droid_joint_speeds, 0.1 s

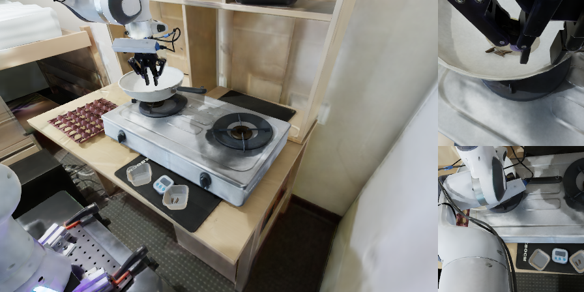R joints 40 17 -23 -104 9 122 -16, 601 213 257, 2 3 -100, 48 -87 -2, 30. Camera 101 -466 624, 61 44 -65, 58 -81 -1

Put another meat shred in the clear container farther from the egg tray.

[-0.09, 0.73, 0.13, 1.06, 0.15, -0.36, -0.13, 0.67]
